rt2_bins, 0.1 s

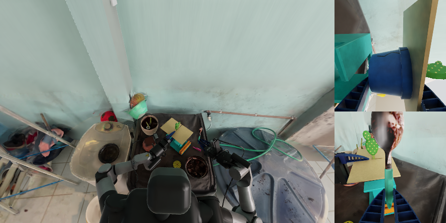R 412 -247 240, 75 61 -24, 63 -78 0, 13. L 494 -71 176, 76 -65 -1, 0 -1 100, 68. Camera -51 -15 1063, 67 0 -75, 2 -100 1

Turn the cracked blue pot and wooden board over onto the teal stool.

0 128 128 128 128 128 128 255 128 128 142 128 128 128 189
